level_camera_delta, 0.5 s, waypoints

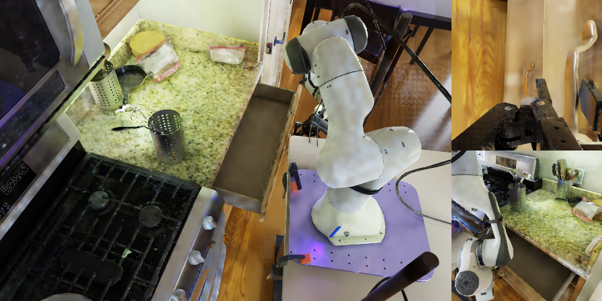R 306 1174 922, -54 80 -24, -83 -48 27, 29. Camera 1079, 0 80 60, 100 0 0

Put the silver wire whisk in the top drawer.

R513357491514480484533
